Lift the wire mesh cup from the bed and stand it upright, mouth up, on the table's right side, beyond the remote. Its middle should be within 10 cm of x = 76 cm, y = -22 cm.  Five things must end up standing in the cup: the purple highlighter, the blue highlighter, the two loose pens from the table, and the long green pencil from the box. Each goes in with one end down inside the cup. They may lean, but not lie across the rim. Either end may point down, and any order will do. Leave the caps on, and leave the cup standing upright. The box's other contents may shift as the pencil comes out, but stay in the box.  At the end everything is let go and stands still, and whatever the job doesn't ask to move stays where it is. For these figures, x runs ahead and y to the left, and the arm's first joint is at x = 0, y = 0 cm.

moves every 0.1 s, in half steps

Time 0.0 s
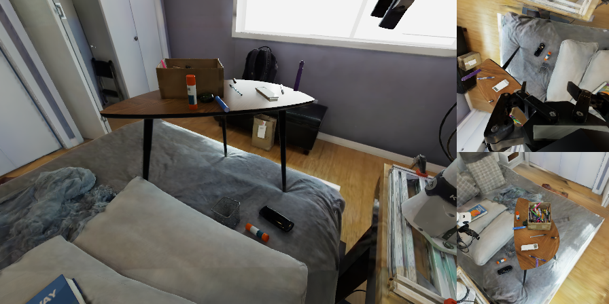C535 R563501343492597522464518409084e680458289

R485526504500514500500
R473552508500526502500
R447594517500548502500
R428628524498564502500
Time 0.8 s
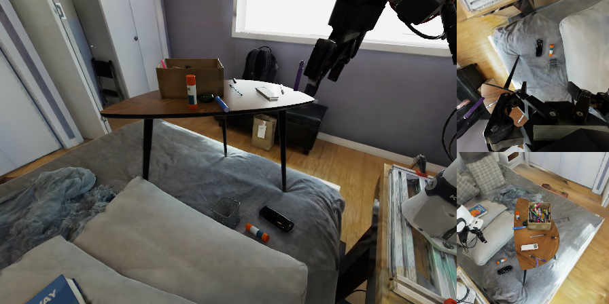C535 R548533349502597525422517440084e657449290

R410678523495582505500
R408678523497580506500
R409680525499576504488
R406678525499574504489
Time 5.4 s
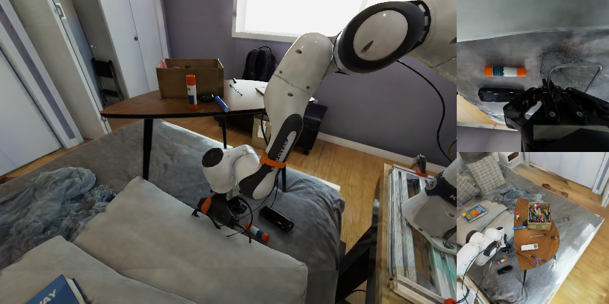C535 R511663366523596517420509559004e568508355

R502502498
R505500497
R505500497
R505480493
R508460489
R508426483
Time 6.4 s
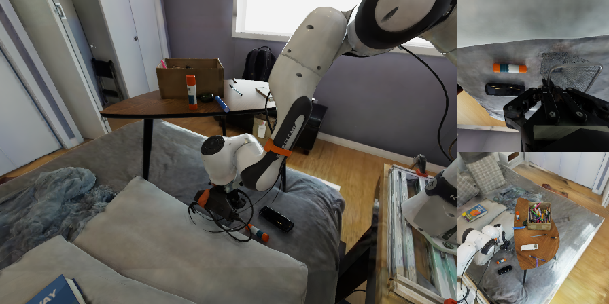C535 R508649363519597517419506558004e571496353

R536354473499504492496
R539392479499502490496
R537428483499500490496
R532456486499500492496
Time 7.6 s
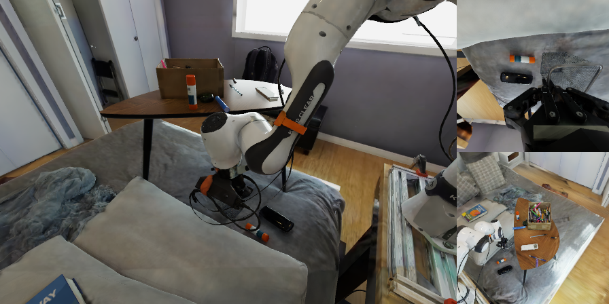C535 R512632360523596516420509559004e577482349

R500506500
R498506500
R496504501
R496504501
R496504501
R496504501
R496504499
R496504499
R496504499
R496504499
R496504499
R496504499
R496504499
R496504499
R494504501
R494502501
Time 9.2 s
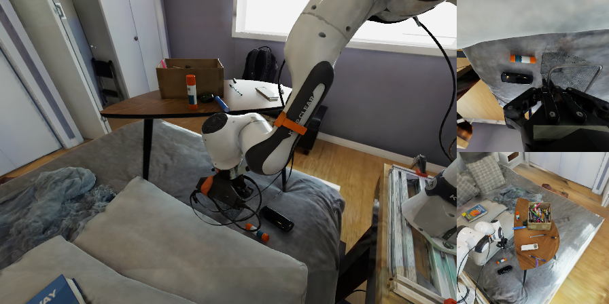C535 R513633360523596516420510559004e577482349

R496502501
hold
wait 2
R503472496500496502496
R507444493500492502496
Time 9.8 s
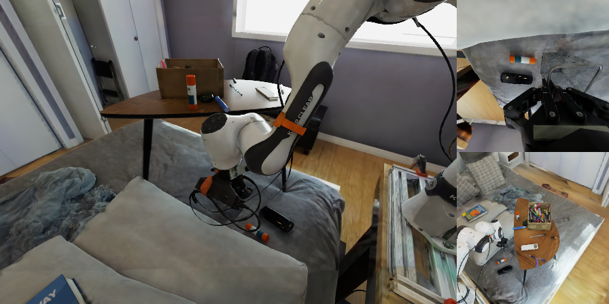C535 R512633360523596516419509558004e577481349

R514396490502486502496
R528352490502480502496
R544314492504474503496
R557290494506472501496
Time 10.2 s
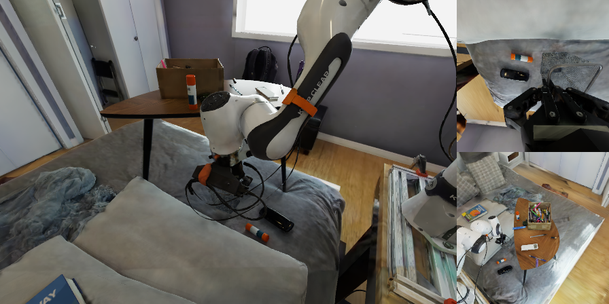C535 R509616358517597516413507549004e584471347

R567282499506470501496
R572282504506468501496
R573288512506468501496
R572292518508466501496
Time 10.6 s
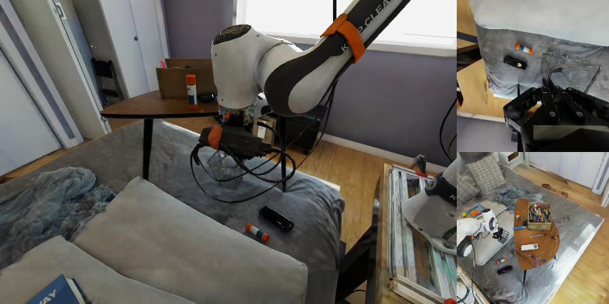C535 R511586359511598519406504534004e602454338

R567298526508466501496
R562300529508466501496
R560302531508466503496
R556304532506464503496
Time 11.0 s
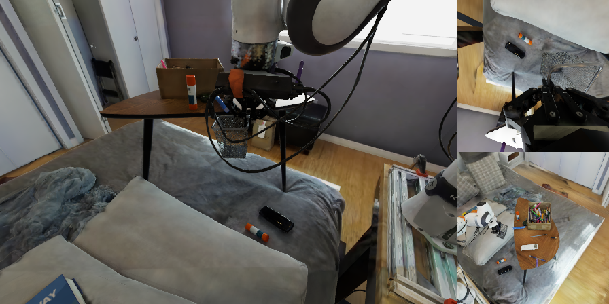C535 R514557363504598521401500516004e618445323

R555310542505462505496
R553314554505462505496
R551328582503460507496
R548340602501458506496
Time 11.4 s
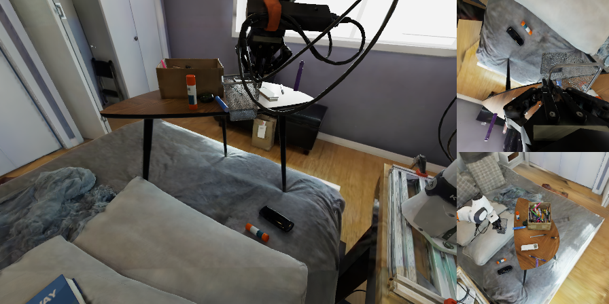C535 R519530373495597524400497494004e631442313

R546374630499456506496
R543404648499456506496
R541444662497458504496
R534470671497460506496
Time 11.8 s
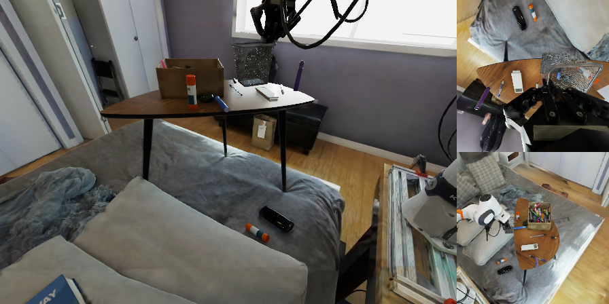C535 R526516396487596523404494471004e634442314

R523492677497462508496
R514504684499462508496
R512516688499466508496
R509520689499470508496
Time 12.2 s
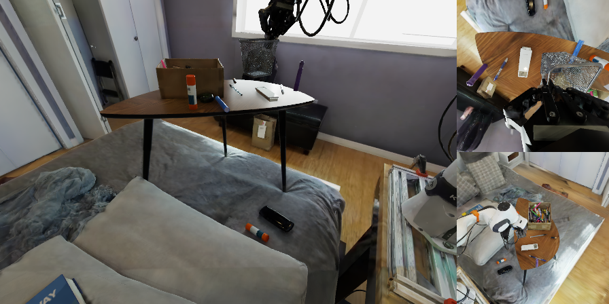C535 R532516422481596519412492454004e630443325

R507528689499474506496
R507532691499478506496
R505542691499484506496
R503548690501488506496
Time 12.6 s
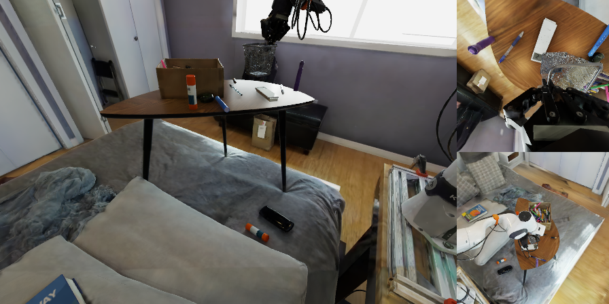C535 R536523449477596516418490444004e622447341

R504554684501490504496
R502556680501492504496
R497556645501494504496
R494554612
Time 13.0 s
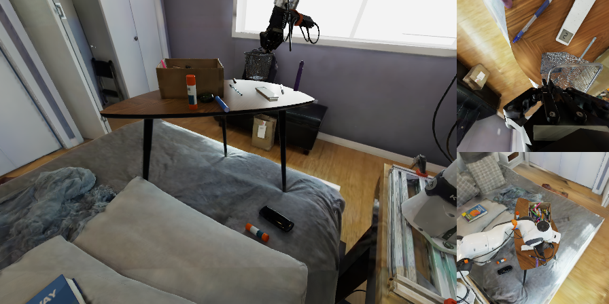C535 R540533472475596516420489441004e616456357

R488546567
R485536536
R485524518
R486516510
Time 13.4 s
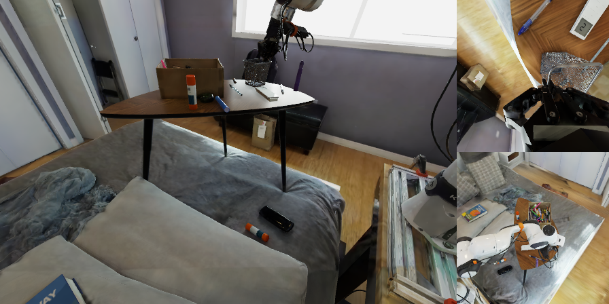C535 R539540478475596515421489440004e613461364

R489504506
R491502505
R491502505
R492502503
R492502503
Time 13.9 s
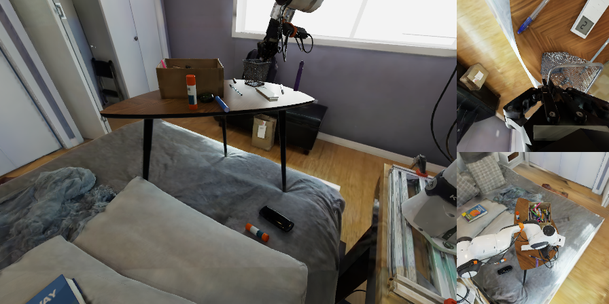C535 R539541478475596515421488440004e613461364

R493502503
R496500501
hold
hold
